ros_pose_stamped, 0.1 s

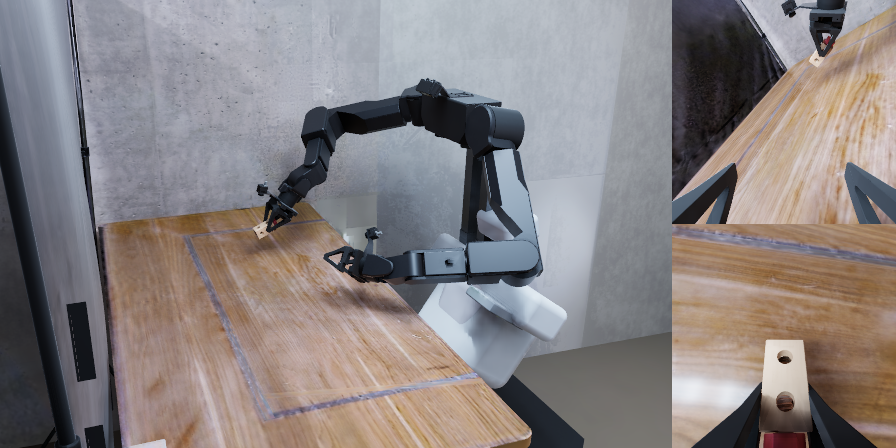R 531 -187 87, 62 0 -79, 10 -99 8, 30. L 432 152 95, 61 -79 -7, -67 -46 -58, 79. Camera 978 1694 798, -31 -89 -34, -94 33 0
right_pose: {position: {x: 0.5307, y: -0.1872, z: 0.0870}, orientation: {x: 0.943, y: 0.062, z: 0.325, w: 0.020}}
right_gripper: {position: 0.0298}
left_pose: {position: {x: 0.4316, y: 0.1521, z: 0.0948}, orientation: {x: 0.526, y: -0.508, z: 0.675, w: 0.100}}
left_gripper: {position: 0.0790}

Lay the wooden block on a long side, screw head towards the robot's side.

right_pose: {position: {x: 0.5368, y: -0.2013, z: 0.0718}, orientation: {x: 0.919, y: 0.038, z: 0.392, w: 0.009}}
right_gripper: {position: 0.0000}
left_pose: {position: {x: 0.4316, y: 0.1521, z: 0.0947}, orientation: {x: 0.526, y: -0.508, z: 0.675, w: 0.100}}
left_gripper: {position: 0.0803}
